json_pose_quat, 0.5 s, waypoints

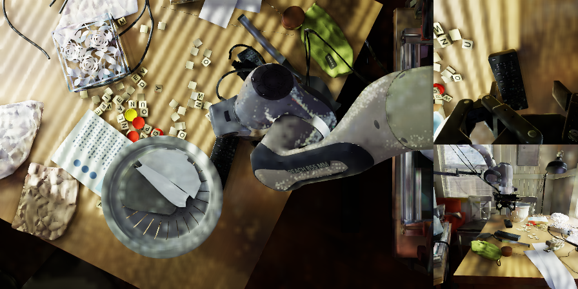R 481 29 108, 11 23 -97, -86 50 2, 76. Camera 533 94 1313, 0 -4 -100, -100 -1 0
{"arm": {"position": [0.481, 0.029, 0.108], "rotation": [0.107, -0.493, 0.860, 0.071], "gripper": 0.076}}

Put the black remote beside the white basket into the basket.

{"arm": {"position": [0.517, 0.050, 0.029], "rotation": [0.137, -0.590, 0.789, 0.103]}}
